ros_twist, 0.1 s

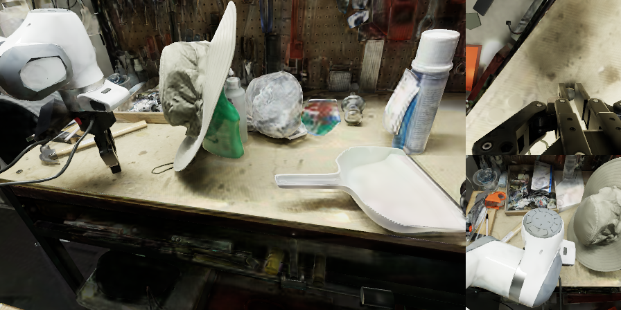R 438 -143 26, 2 1 -100, 77 64 2, 14. Camera -21 -613 430, 77 28 -57, 28 -95 -9

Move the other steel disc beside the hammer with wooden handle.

twist: {linear: {x: -0.015, y: 0.105, z: 0.017}, angular: {x: -0.01, y: 0.03, z: 0.30}}
gripper: {position: 0.000}
